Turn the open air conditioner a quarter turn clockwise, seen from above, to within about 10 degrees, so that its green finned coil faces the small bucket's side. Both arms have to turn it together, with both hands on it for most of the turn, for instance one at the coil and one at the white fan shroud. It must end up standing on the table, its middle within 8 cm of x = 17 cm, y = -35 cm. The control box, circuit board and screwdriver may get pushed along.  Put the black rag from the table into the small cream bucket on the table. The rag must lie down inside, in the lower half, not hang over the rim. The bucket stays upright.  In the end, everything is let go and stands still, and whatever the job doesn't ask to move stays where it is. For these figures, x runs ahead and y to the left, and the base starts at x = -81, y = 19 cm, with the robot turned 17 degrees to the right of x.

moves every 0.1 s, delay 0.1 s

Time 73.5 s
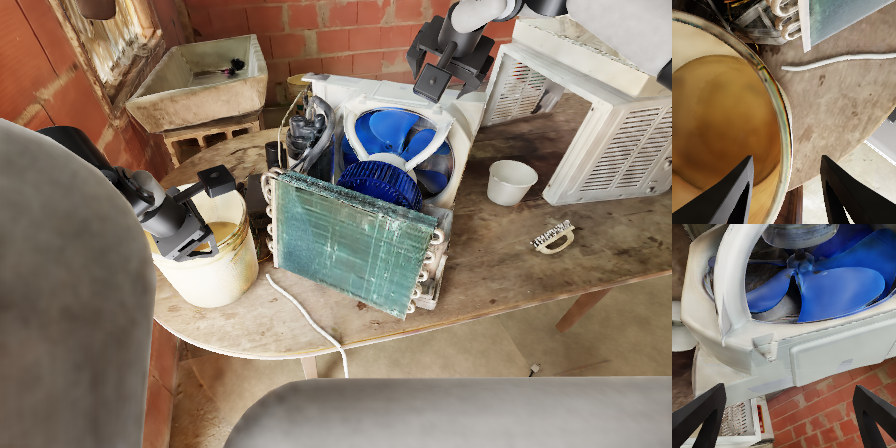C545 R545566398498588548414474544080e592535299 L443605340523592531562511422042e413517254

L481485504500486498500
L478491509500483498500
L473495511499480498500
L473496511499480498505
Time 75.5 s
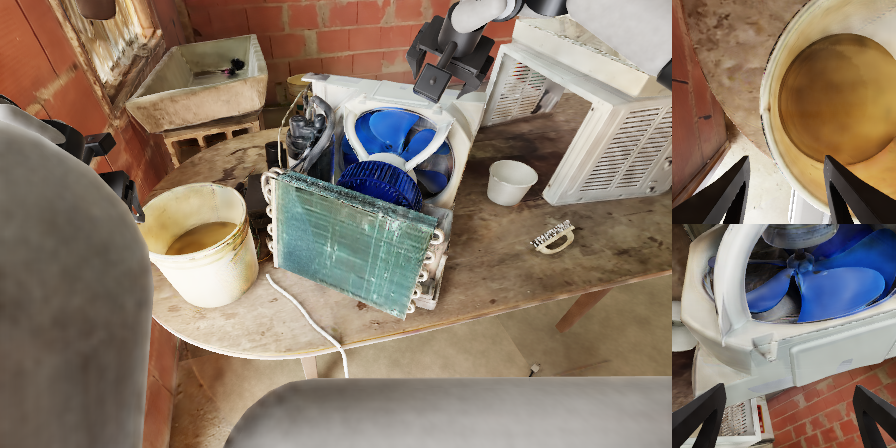C545 R545566398498588548414474544080e592535299 L408602351502593536599493514046e413521261

L495497504500496499500
L495497504500496499500
L494498503500494499500
L497498503500496500500e504496505
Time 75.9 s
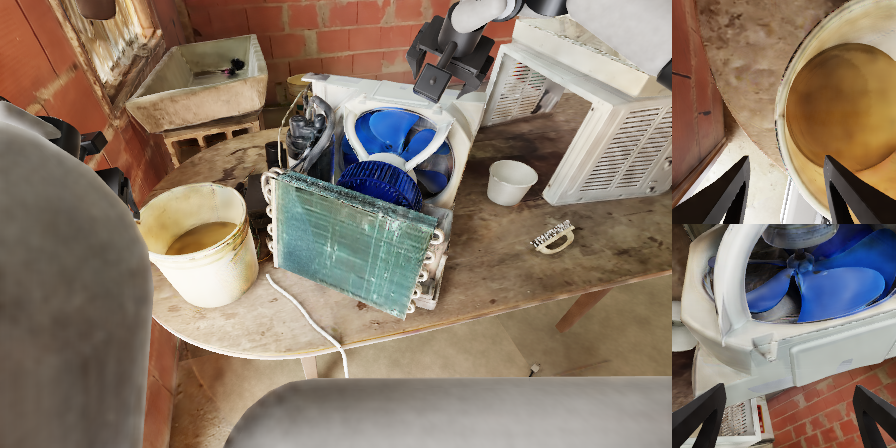C545 R545566398498588548414474544080e592535299 L406602352500593536597492521046e414522263

L499498503e504495504
L501493506
L502490508
L501494505
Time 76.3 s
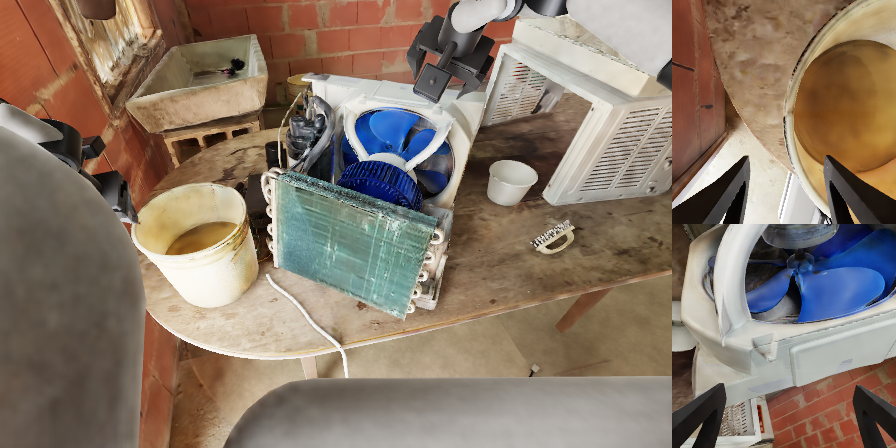C545 R545566398498588548414474544080e592535299 L405603351499594534597493523046e415522264

L501495505
L501496504
L500498502
hold
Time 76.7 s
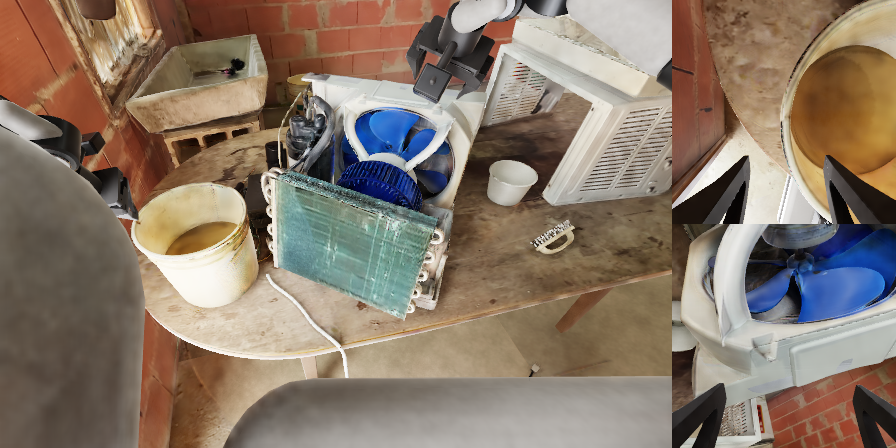C545 R545566398498588548414474544080e592535299 L405602352499594535597492523046e415521264

hold
hold
L500502502
L500506503
L501513505500501500492
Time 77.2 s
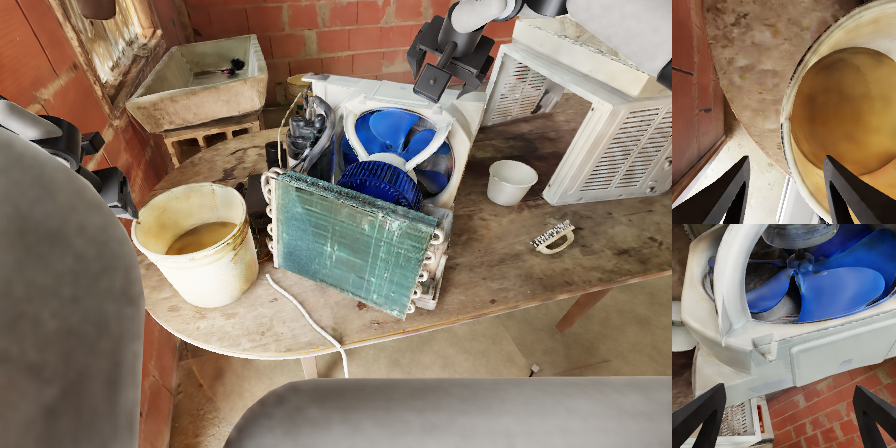C545 R545566398498588548414474544080e592535299 L405602353499593536597492523046e415522264

L501520506499501500492
L501524505499500500487
L502522506499500499492
L501518505e506504512
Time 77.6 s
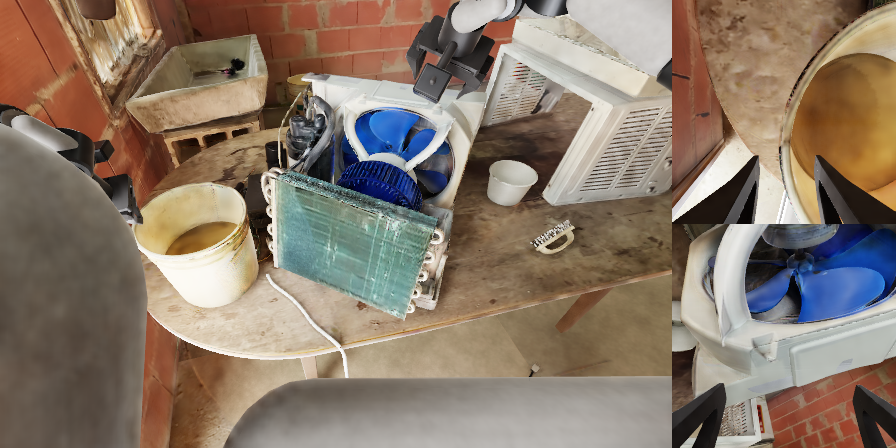C545 R545566398498588548414474544080e592535299 L405609356499593536597492523032e415525267

L501512502e506499509
L502506504
L502502508
L500507503
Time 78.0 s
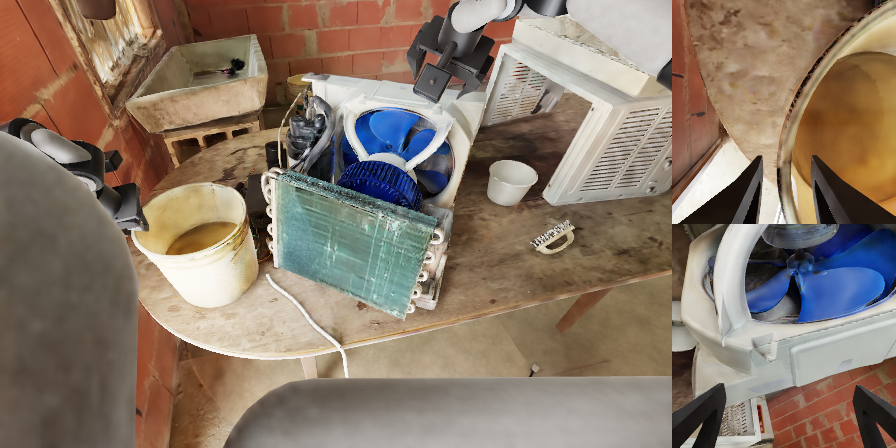C545 R545566398498588548414474544080e592535299 L405613357500594535597491523030e417527271

L500509501
L500508501
L501508501
L501507502e505499506
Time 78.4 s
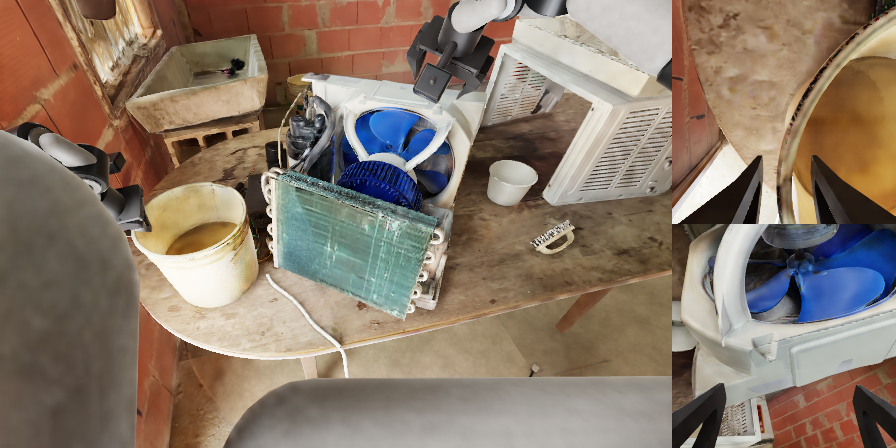C545 R545566398498588548414474544080e592535299 L405616358500593536597491523030e417528272

L500506500500501501490e505497505
L501502500500501501490
L502497503501500500494
hold
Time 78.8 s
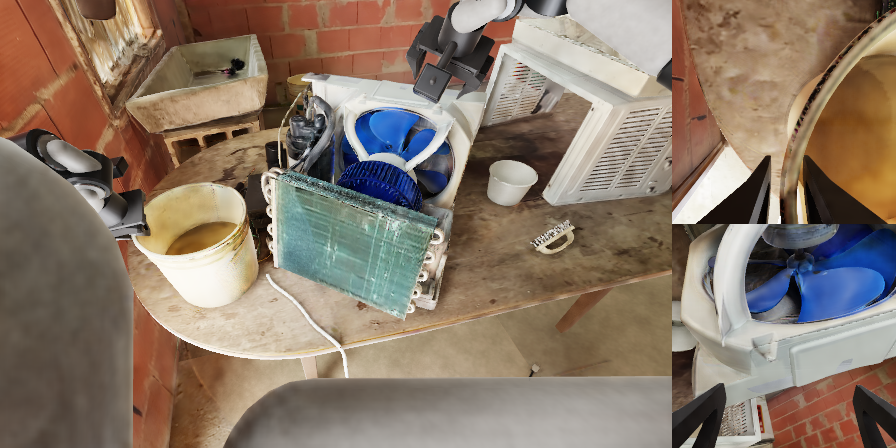C545 R545566398498588548414474544080e592535299 L405618358499593536597492523020e418528274

hold
hold
L501500499499500500480
L501500500500500500480
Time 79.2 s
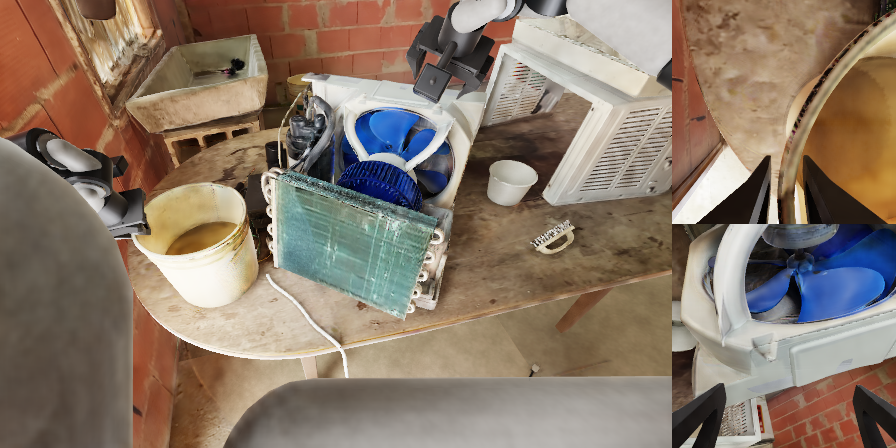C545 R545566398498588548414474544080e592535299 L405617359500593536597491523011e418528274

L500501499500500500489
L500501499499500500490
L499500500500500500490
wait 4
L503500501
L505500503500502500490
L507499505500503499490
L511500507500503499490
L512501507501503498490
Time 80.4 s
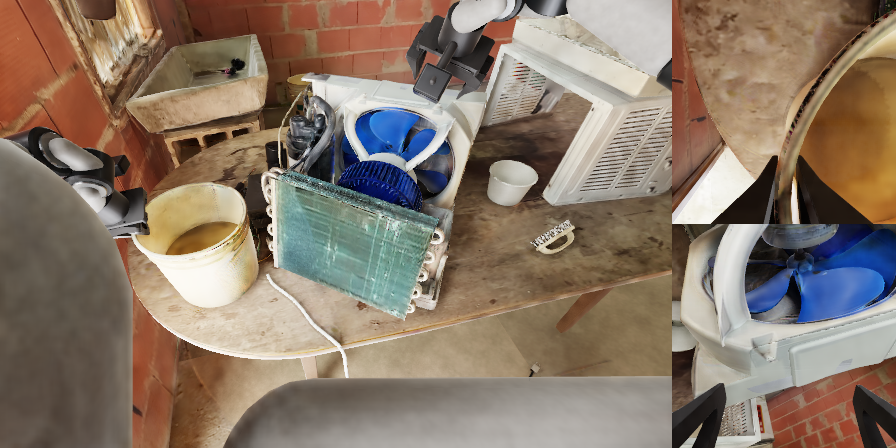C545 R545566398498588548414474544080e592535299 L405618359499593536597492522011e419528274

L514500508501503498490
L517500510501504497490e506498508
L518500510501504497490e507497508
L521500511501504496490
